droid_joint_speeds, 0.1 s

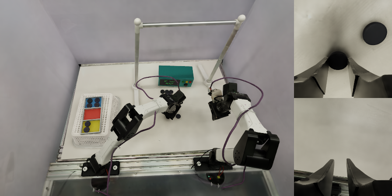R joints -12 78 56 -55 -7 -27, 234 -351 101, 23 6 -97, 26 -97 0, 22. L joints -55 134 107 -43 -5 -15, 296 -98 18, 27 -22 -94, -63 -78 0, 29. Camera -112 48 926, 52 -1 -86, -4 -100 -1

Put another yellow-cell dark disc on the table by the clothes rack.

[0.00, 0.00, 0.00, 0.00, 0.00, 0.00, 0.76, 0.00, 0.01, 0.00, 0.00, 0.00, 0.00, 0.79]
